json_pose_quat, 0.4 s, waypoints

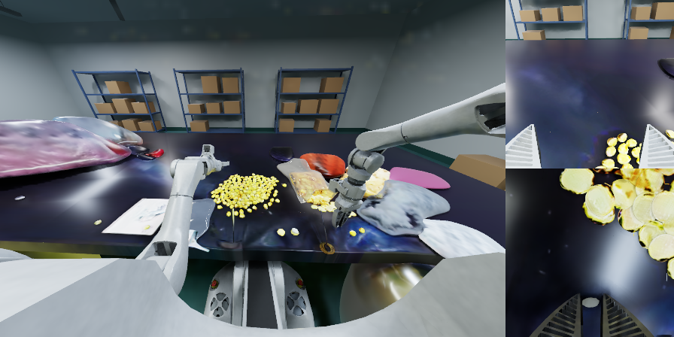R 211 -376 17, 0 0 -100, 29 -96 1, 21. L 521 230 189, 92 -1 -40, -1 -100 -1, 119. Base. Camera -244 24 566, 88 -1 -48, -1 -100 -1
{"right": {"position": [0.211, -0.376, 0.017], "rotation": [0.002, 0.989, 0.149, 0.000], "gripper": 0.021}, "left": {"position": [0.521, 0.230, 0.189], "rotation": [0.001, -0.837, 0.009, -0.548], "gripper": 0.119}, "base": [0.000, 0.000, 0.000]}

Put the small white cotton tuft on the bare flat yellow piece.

{"right": {"position": [0.209, -0.374, 0.017], "rotation": [-0.001, 0.989, 0.151, -0.005], "gripper": 0.012}, "left": {"position": [0.521, 0.230, 0.188]}, "base": [0.000, -0.001, 0.000]}
